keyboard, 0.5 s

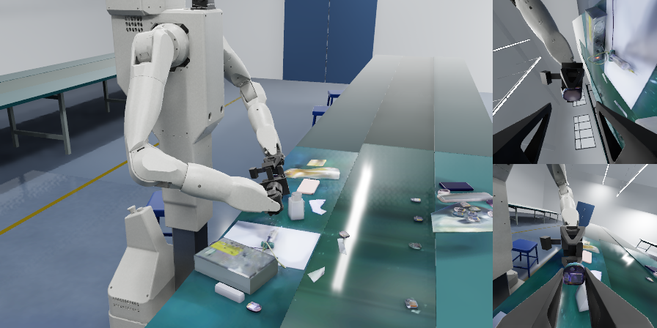R 109 683 1700, 8 -1 100, 96 -26 -8, 33. L 109 691 1757, -8 0 -100, 26 97 -2, 72. Base. Camera 875, 0 34 94, 100 0 0

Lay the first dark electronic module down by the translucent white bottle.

R> x33 B 3 -22 0.0
